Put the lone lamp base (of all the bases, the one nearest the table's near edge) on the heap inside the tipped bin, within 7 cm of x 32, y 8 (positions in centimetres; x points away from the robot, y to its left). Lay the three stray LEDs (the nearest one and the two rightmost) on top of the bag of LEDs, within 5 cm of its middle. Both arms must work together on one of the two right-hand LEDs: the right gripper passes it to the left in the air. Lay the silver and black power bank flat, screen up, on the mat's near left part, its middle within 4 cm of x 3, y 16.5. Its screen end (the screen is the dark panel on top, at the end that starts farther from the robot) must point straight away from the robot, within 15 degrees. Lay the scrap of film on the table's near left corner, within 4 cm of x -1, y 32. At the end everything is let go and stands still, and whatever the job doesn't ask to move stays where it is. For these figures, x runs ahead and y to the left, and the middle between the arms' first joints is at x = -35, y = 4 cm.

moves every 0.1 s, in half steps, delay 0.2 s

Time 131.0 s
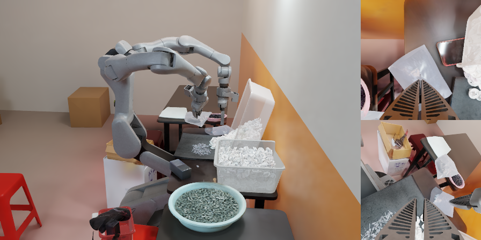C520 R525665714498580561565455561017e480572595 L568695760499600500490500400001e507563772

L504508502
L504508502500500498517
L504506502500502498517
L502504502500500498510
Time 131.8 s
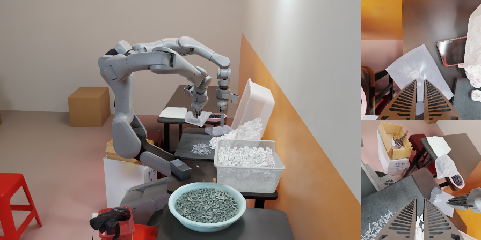C520 R525665714498580561565455561017e480572595 L568696759500600499490499401017e507563773

L498480504
L498476502
L498482502e497488492
L498492504
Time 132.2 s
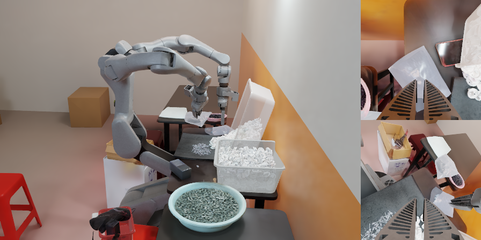C520 R525665714498580561565455561017e480572595 L569692759500600499490499401017e506561773

L504494496
L504496496
hold
hold
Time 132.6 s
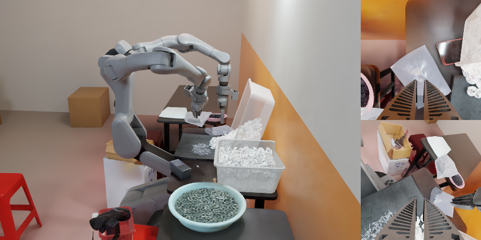C520 R525665714498580561565455561017e480572595 L568691760500600500490500401017e506560772

hold
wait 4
L506490518500498498500e495494511
L516466559497494490500e479476548
L524444602494490482500e453458591
